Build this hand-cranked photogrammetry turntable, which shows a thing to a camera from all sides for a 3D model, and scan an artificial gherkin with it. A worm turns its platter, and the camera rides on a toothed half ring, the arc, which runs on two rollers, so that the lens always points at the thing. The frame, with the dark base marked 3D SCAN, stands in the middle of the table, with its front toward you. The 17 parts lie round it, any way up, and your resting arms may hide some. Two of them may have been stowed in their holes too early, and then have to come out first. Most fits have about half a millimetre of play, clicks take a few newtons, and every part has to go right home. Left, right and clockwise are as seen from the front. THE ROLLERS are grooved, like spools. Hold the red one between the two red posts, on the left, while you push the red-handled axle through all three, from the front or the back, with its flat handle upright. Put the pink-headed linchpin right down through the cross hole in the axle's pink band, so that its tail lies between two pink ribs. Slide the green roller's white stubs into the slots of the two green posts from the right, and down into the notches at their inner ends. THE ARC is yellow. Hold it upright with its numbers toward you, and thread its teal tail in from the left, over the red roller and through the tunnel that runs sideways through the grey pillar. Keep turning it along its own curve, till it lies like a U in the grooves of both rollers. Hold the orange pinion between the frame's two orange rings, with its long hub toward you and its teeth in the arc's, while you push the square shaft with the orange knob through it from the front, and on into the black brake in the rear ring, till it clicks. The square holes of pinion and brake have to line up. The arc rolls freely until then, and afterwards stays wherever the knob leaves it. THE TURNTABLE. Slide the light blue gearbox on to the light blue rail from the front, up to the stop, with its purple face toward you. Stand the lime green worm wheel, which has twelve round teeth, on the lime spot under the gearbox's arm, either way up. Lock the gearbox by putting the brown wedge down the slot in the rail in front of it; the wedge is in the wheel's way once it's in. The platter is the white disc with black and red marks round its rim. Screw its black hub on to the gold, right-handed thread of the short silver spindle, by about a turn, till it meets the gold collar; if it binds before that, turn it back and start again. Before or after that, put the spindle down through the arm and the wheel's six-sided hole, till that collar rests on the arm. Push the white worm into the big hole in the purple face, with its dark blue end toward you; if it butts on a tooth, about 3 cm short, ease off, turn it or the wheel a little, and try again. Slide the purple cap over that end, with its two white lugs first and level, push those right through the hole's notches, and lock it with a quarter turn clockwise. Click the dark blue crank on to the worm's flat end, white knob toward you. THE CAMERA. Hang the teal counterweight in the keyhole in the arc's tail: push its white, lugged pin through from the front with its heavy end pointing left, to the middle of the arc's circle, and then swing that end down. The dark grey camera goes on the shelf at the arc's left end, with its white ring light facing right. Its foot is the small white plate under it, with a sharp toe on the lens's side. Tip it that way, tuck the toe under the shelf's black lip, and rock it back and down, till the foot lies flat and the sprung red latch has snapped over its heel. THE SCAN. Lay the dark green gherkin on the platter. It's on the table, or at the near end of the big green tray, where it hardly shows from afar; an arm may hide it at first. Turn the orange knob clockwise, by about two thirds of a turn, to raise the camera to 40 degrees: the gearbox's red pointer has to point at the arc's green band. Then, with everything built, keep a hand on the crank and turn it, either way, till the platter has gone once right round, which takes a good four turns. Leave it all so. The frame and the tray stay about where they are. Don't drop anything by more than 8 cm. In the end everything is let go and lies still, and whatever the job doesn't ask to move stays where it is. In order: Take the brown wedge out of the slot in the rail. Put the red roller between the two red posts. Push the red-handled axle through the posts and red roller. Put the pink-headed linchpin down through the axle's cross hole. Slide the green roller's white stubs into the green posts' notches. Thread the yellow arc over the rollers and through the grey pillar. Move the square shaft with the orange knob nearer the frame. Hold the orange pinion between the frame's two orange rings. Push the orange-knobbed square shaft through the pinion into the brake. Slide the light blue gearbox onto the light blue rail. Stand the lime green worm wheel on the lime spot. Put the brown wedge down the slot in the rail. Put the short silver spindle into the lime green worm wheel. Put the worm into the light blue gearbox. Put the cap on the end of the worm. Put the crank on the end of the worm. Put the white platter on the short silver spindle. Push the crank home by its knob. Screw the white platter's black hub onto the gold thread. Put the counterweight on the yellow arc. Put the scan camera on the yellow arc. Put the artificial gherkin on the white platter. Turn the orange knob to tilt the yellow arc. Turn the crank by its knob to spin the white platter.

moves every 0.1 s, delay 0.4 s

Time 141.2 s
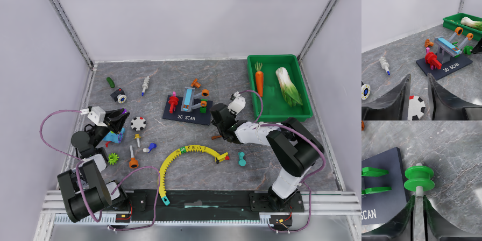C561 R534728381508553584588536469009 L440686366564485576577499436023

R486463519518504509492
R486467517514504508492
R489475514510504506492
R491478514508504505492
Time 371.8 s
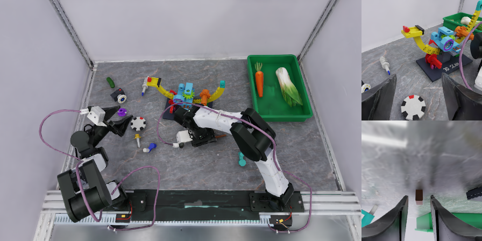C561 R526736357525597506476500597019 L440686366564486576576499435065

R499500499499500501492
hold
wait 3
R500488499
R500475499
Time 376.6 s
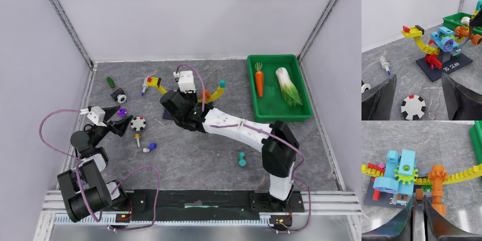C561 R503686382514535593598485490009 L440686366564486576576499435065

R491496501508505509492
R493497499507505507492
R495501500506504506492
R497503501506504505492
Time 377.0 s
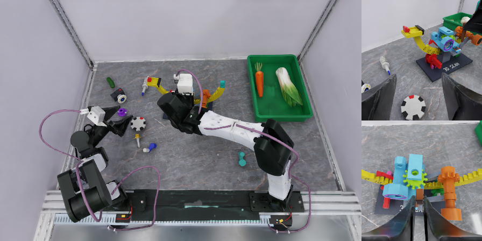C561 R499689384516531594599493486009 L440686366564486576576499435065

R497503501505504504492
R497500501505504504492
R496496501505504504492
R497495500505504504492
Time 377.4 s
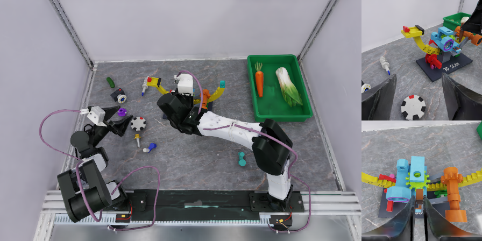C561 R499690384516529594599496485009 L440686366564486576576499435065

R497495500505504504492
R497495500505504504492
R497495500504503503492
R497496499503502503492
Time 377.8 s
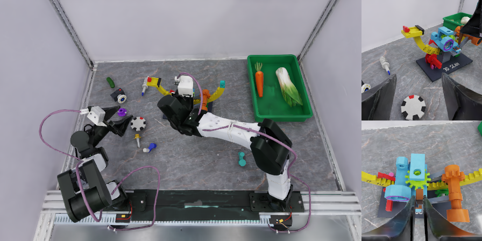C561 R499691384516529594599496485009 L440686366564486576576499435065

R497497498
R498497499
hold
hold
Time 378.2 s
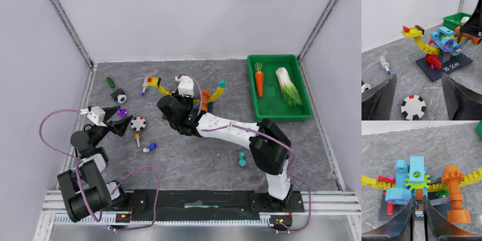C561 R499690385518526595598499481009 L440686366564486576576499435065

hold
R498501499500499500504
R496502497
R496503497
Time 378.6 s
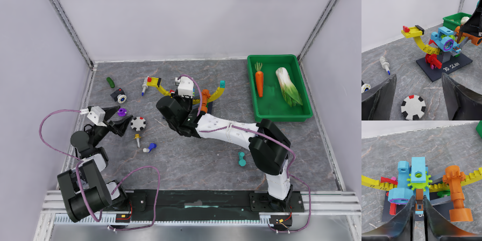C561 R498690384518525595598500481009 L440686366564486576576499435065

R496504497
R497505498
R498506499
R499505499
R499503499
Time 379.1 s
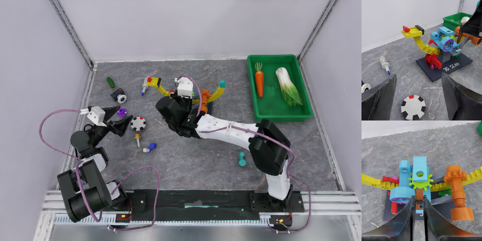C561 R497690384517525595598501482010 L440686366564486576576499435065

R500502499
R500503499
R500503499
R500503499
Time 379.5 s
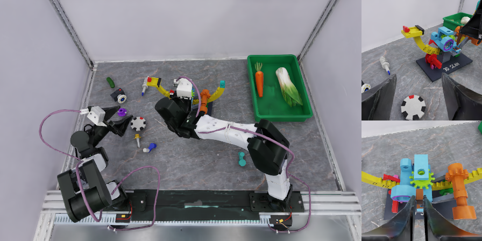C561 R497691384518525595598501482010 L440686366564486576576499435065

R500503499
R500503500
R501503500
R501502500
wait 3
R502500502
R504501503
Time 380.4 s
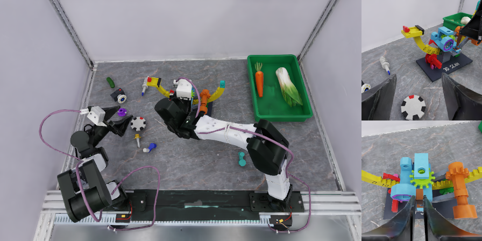C561 R497691383518525595598500482010 L440686366564486576576499435065

R504502504501501500500
R505501504
R504499504
R504500504
R504499504
R503498503
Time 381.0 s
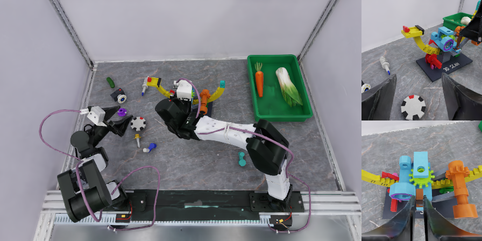C561 R497692383518525595598501482010 L440686366564486576576499435065

R503498503
R503498503
R504498503
R503499502
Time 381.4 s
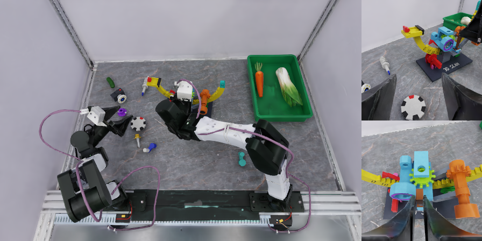C561 R497693383517525595598502482010 L440686366564486576576499435065

R503499502
R503499502
R503499502
R502499502
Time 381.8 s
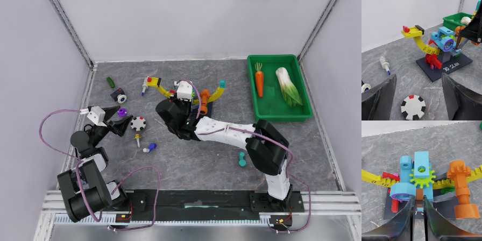C561 R497693383517525595598501482010 L440686366564486576576499435065

hold
hold
hold
R500500500
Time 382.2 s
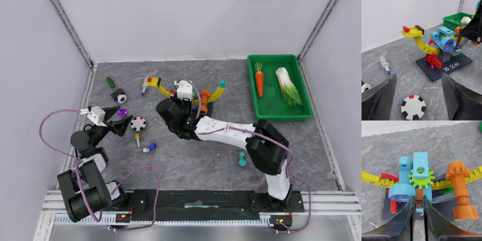C561 R498693384518525595598500481010 L440686366564486576576499435065

R500501500
R500502500
R500502500
R500503500
R500503500
R500503500
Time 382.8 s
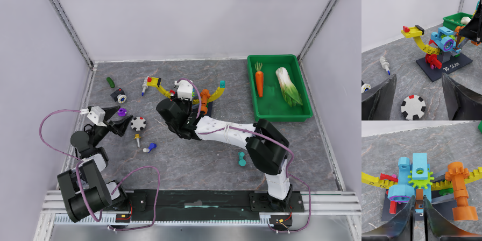C561 R498693384518525595598501481010 L440686366564486576576499435065

R500502500
hold
hold
hold
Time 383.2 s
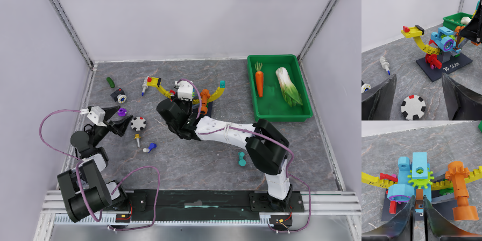C561 R498693384518524595598501481010 L440686366564486576576499435065

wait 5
R499502500
R499504500
R499505500
R500506500
R499507500
R499507501
R499508501
R499508501
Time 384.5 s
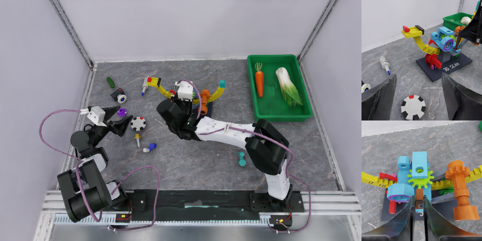C561 R498694384518524595598501481010 L440686366564486576576499435065

R499509501
R499510501
R499509501
R499509501
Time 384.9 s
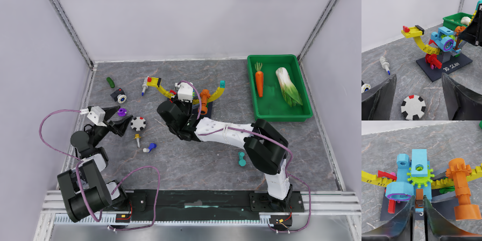C561 R498696384518524595598501481010 L440686366564486576576499435065

R499509501
R499509501
R499510501
R499511501
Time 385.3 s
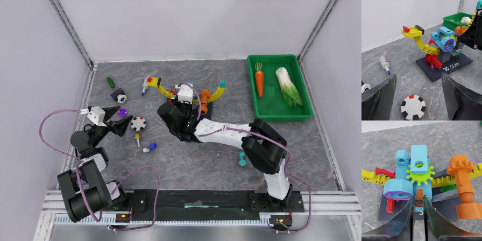C561 R498698384518524595598501481010 L440686366564486576576499435065

R499510500
R499510500
R499511500
R499512500
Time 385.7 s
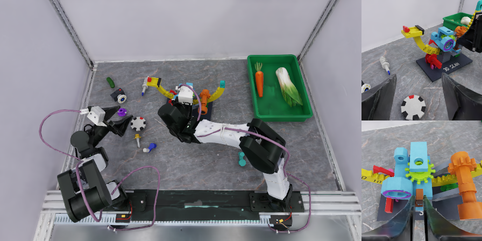C561 R498701384518524595598501481010 L440686366564486576576499435065

R499511500
R500500500500500500500
hold
hold
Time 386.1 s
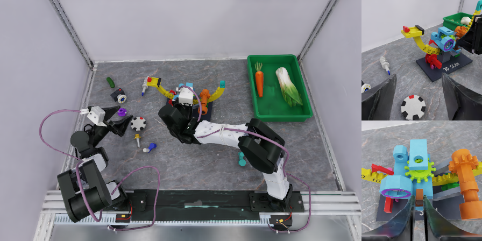C561 R498702384518524595598502481009 L440686366564486576576499435065

hold
R500501500
R500502500
R500503500499500499500
R500504500
R500505500498499498500
R500506500498499498500
R500507500497499498500
R500508500497499497500
R500510499497499497500
R500511499497499497500
R500513499496499496500
R500514499496498496500
R500516499496498496500
R500518499496498496500
R500519499495498495500
R500521499495498495500
R500522498495498495500
R500524498495498495500
R500525498494498494500
R500527498494498494500
R500528498494497494500
R500530498493497493500
R500531498493497493500
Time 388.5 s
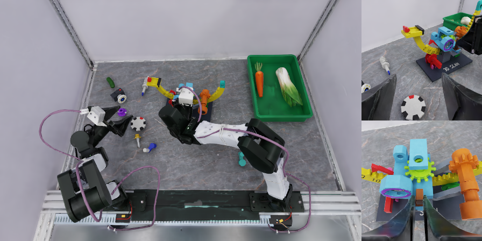C561 R498702384518523596598502481009 L440686366564486576576499435065

R500533498492496493500
R500534497492496493500
R500536497491496492500
R500538497491496492500
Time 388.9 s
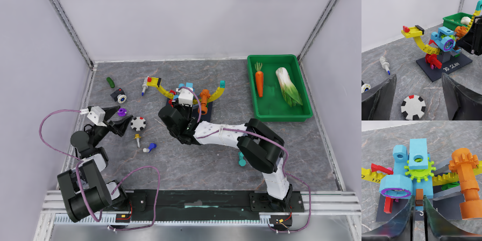C561 R498702384519523596598502480009 L440686366564486576576499435065

R501540497491495491500
R501539497490495491500
R501538497490495492500
R501537497490495492500
R501537497490495492500
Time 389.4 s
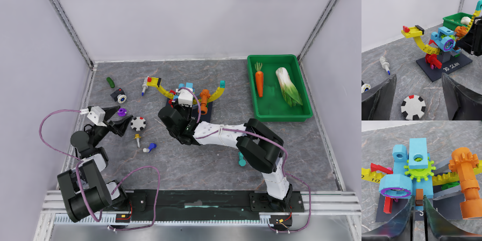C561 R498703384519522596598502480009 L440686366564486576576499435065

R501537497490495492500
R501537497490495492500
R502537497490495492500
R502537497490495492500
R502536499491496493500
R503534500491496493500
R503532501492496494500
R503530502492496495500
R501531500492495494500
R499533498491495494500
R499533497491495494500
R498535496491494494500
R498536495490494493500
R497537494490493493500
R497539493490493492500
R496540492489493492500
R496541491489492491500
R495542490489492491500
R495542489488491491500
R494543488488491491500
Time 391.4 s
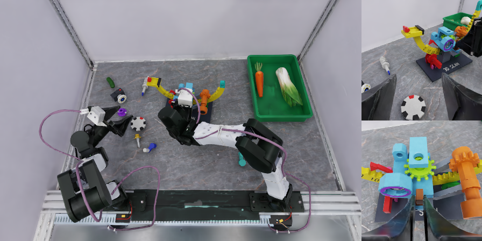C561 R498703384519522596598501480009 L440686366564486576576499435065

R494544487488491490500
R494543487488491490500
R494543488488491491500
R495543489488491491500
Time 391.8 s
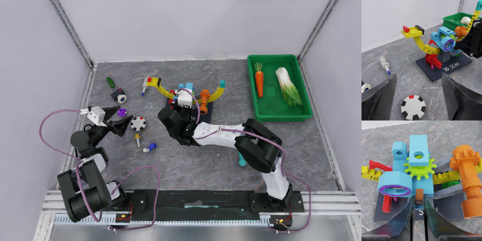C561 R498704384519522596598500480009 L440686366564486576576499435065

R495543489488491490500
R495543488488491490500
R495543488488491491500
R495543488488491491500
R495543488488491491500
R496533491491493493500
R498522494494496495500
R499511497497498498500
R499501499500500500500
R498502499
R498502499
R498502499
R498502499
R498502499
R498502499
R498502499
R498502499
R498502499
R498502499
R498502499
R498502499
R499502499
R499502500
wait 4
R499502500499499500516
R499502500499499500516
R499501500499499500513
R500495499
R500491499
R501491499
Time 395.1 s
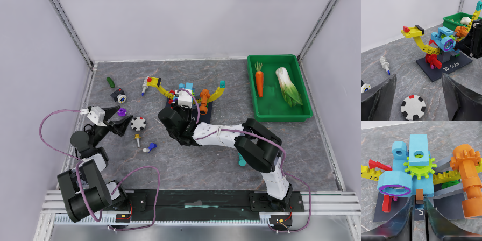C561 R497706384519523595598499481024 L440686366564486576576499435065

R501491500
R501491500
R501490500
R500491500
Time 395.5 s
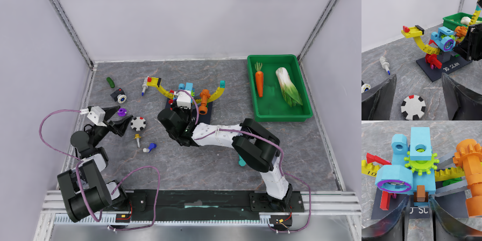C561 R497707384519524595598498481025 L440686366564486576576499435065

R500491500
R500494500
R500497500
hold
hold
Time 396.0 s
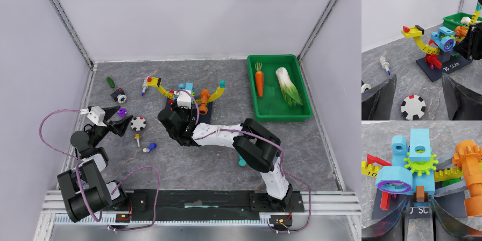C561 R497705384518523595598499481025 L440686366564486576576499435065

hold
R497498491 L498497512494498496488
R494495481 L495493523487497492488
R494492474 L494494533481494489491
R493489469 L492498537478492488500
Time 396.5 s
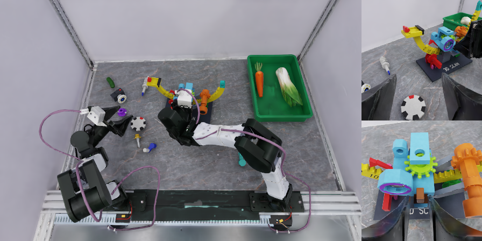C561 R497705384518523596598500481025 L440686366564486576576499435065

R493477484504502505500 L494508531477491489500
R493467502506504509500 L495515526477491491500
R491458516507505513500 L495519524478492492500
R493464514506505511500 L496516517483494495500
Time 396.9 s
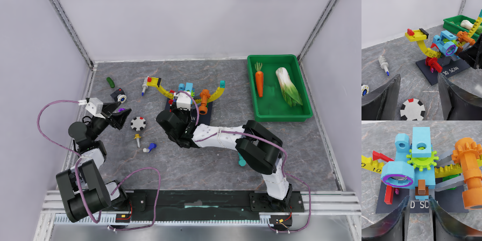C561 R495704378516525596599500483025 L439683374562490578577487437054

R496464516506504511500 L497515515485494497500
R499466518505504511500 L498513514485495497500
R497459521506503513500 L500512516484495498500
R496464518505503512500 L499509513488496499500
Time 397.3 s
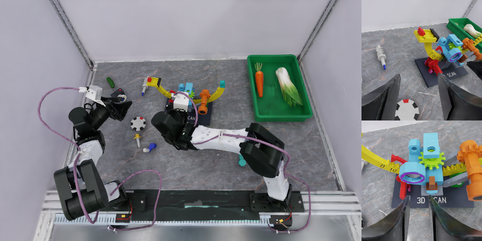C561 R490694378514522597598512484025 L439686381556501583579468447054

R497464517505501512500 L500513511487496499500
R497463517505500513500 L501515510486496500500
R497456520506499515500 L502516512484496500500
R498462517505499513500 L502511509489497501500
